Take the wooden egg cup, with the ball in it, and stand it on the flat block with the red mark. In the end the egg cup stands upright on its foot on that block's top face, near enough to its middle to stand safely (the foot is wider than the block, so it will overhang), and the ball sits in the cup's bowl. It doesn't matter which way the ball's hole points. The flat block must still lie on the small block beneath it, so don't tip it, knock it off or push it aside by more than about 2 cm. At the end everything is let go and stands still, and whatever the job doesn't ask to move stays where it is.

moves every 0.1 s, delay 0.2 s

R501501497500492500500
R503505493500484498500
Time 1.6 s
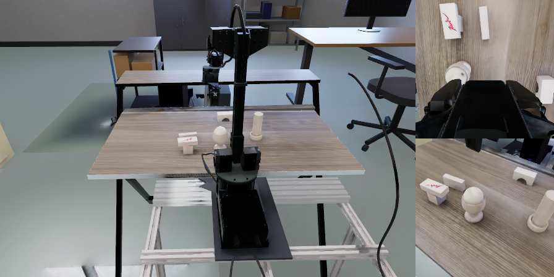C532 R502586446497600496507497400056

R506508486501467498500
R508511479502451499500
R510509476503449499500
R511510475504449498500
R511513478503457498500
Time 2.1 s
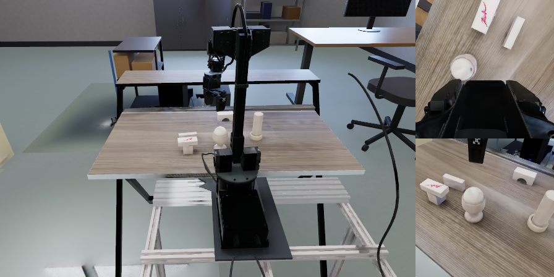C532 R502589440498600495561498421056

R510515481503464498500
R507517488502473498500
R506517494501480498500
R504515498501485499500
R504513498500491499500
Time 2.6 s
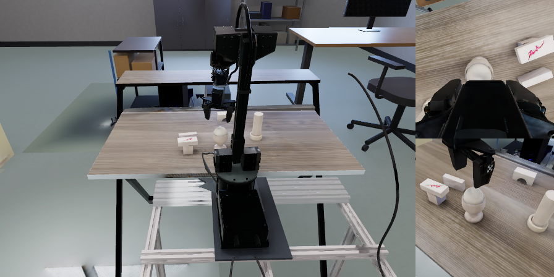C532 R505595432498600500598502479056

R504511498500495498500
R503509498
R503507498
R503506498
R503505499
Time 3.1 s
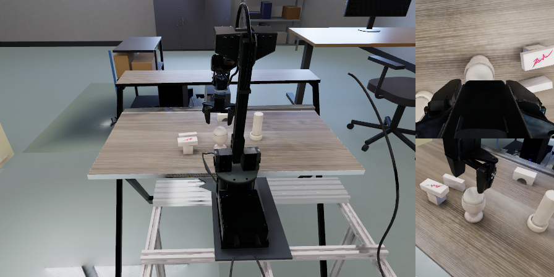C532 R505598432498600503600502492056

R503505498
R503505498
R503505498
R502504499
R502502500
hold
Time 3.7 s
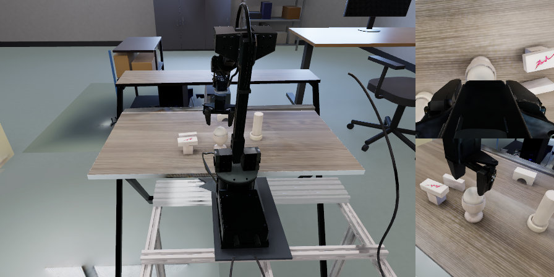C532 R506599432499600503600501492056

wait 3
R502505499
R504509500
R503514499
R501516499
R500516499
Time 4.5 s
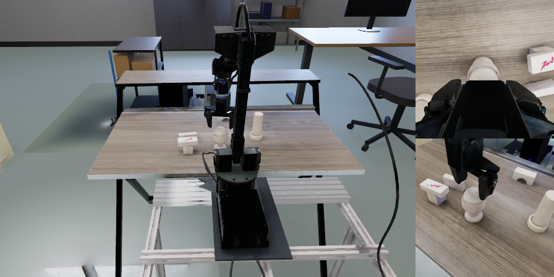C532 R507601432499600503600501492056

R500515498
R500511498
R500509498
R499506499499499500474
R499503499499499500474
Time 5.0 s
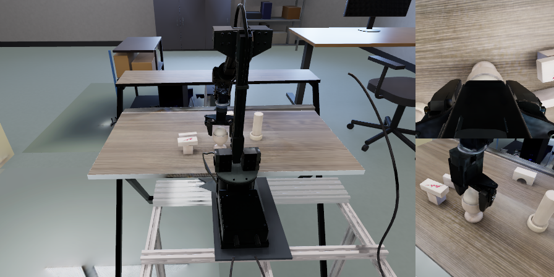C532 R507608432500600503600501491056

R500501500500499500482
R500501500500499500482
R499501499500500500482
hold
hold
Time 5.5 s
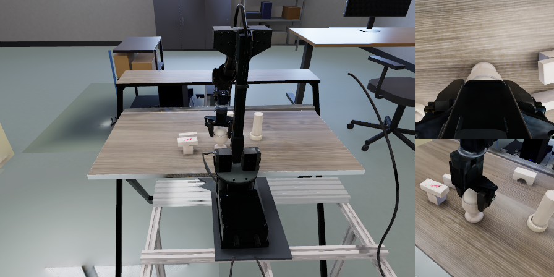C532 R507609432500600503600500492049

R500495500
R499488500
R495472499
R492459498
R478452499
R466450498504500500490
R456463494503497501490
R452474492502498501490
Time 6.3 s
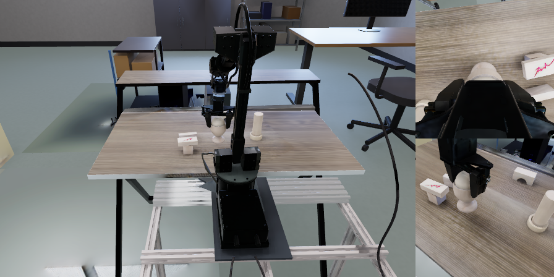C532 R503597429500600497600499490049

R456488491
R462497492501497501490
R476505494
R486510497
R493510499
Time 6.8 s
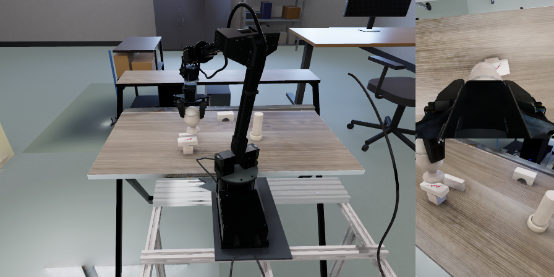C532 R485590426500600500600500492049

R496507498
R497503498
R497500499
R497499499
R497499499
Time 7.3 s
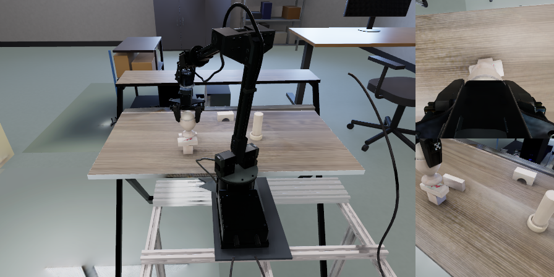C532 R482593427500600501600500493049

R497498499
R498498498
R498498499
hold
hold
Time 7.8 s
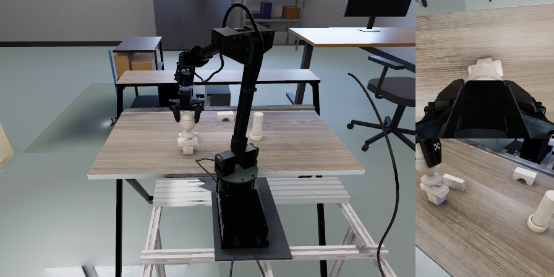C532 R482593427500600501600500493049

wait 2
R500502500
R499506499
R500508500
R500508499
R500508499
R500509500
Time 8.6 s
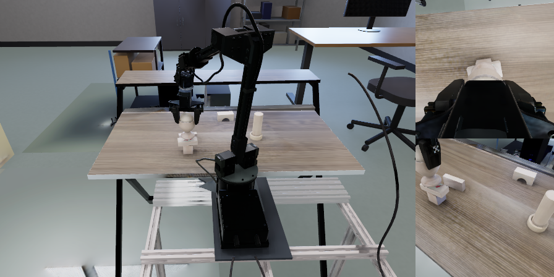C532 R481594427499600502600501493049

R500509500
R500510500
R500508500
R500505499
R500500500
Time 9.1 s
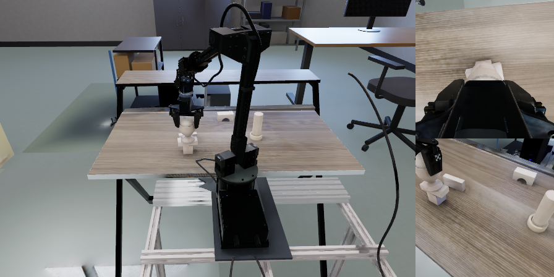C532 R481598427499600502600501493049

R500500500
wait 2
R500500500500500500514
R500499500500500500508
R500497500500500500507
R500496500
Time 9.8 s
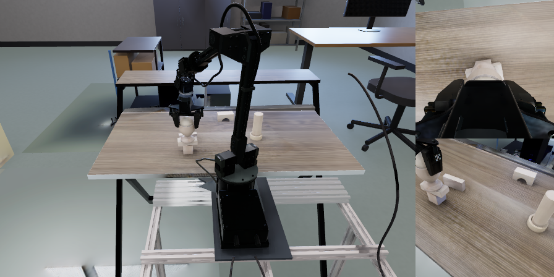C532 R481598427499600503600501493052

R499488501
R499479501
R498469502
R499463502
R498465502
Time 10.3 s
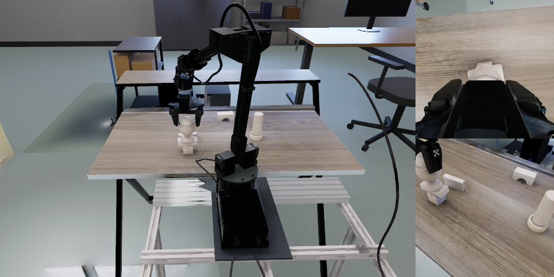C532 R481594426501600499600499493055

R500473501
R500484501
R500492501
R500496499
R500496499
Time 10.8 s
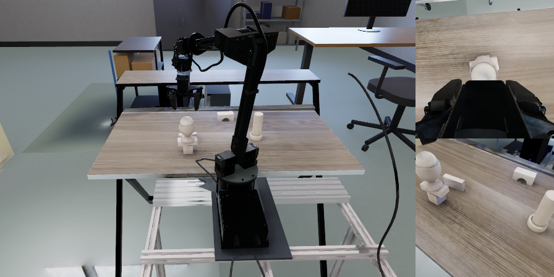C532 R481583427501600500600499493055

R500496500
R501498500
hold
hold
hold
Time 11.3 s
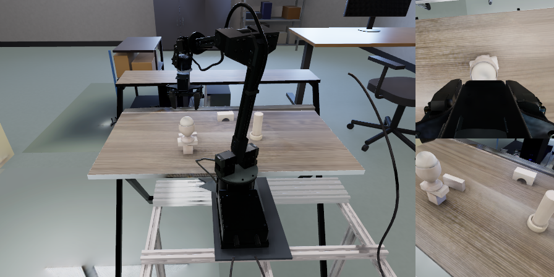C532 R481582427500600500600500493055

hold
hold
hold
hold
hold
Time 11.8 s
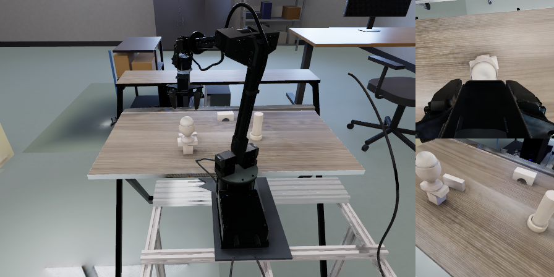C532 R481582427500600500600500493055

hold
hold
hold
hold
hold
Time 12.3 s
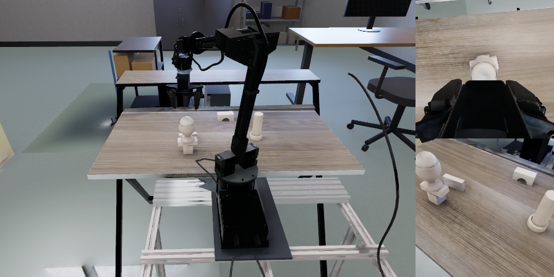C532 R481582427500600500600500493055

done
